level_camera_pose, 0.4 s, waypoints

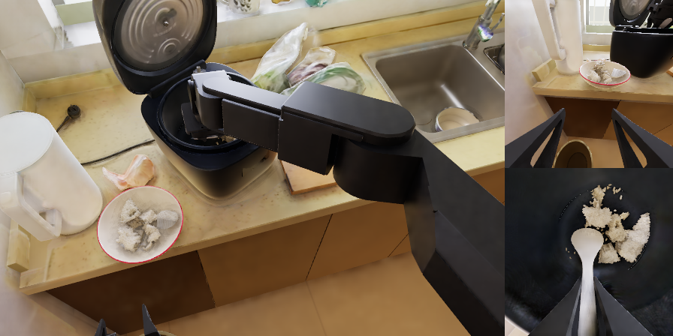R -96 619 503, -13 98 17, 96 8 27, 16. L -227 683 138, -33 24 91, 94 0 34, 70. Camera 773, 0 83 56, 100 0 0
R476655376487598517596508527016 L443671284467524591594500534070

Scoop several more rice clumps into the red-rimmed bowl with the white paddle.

R483653378490598516593504537000
